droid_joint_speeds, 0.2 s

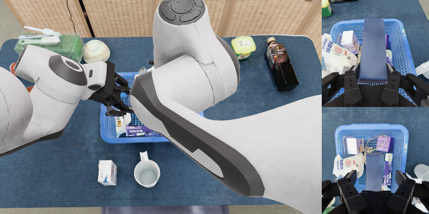R joints 8 -15 21 -139 2 132 72, 420 -20 272, 13 0 -99, -99 -1 -13, 71. L joints 0 -2 -4 -145 -60 129 90, 440 99 177, 2 -67 -74, -100 3 -6, 47. Camera 100 18 846, 43 -1 -90, -3 -100 0

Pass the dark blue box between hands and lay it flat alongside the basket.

[0.00, 0.00, 0.00, 0.00, 0.00, 0.00, 0.00, 0.16, 0.02, 0.00, 0.00, 0.05, 0.03, -0.08, -0.09, 0.92]
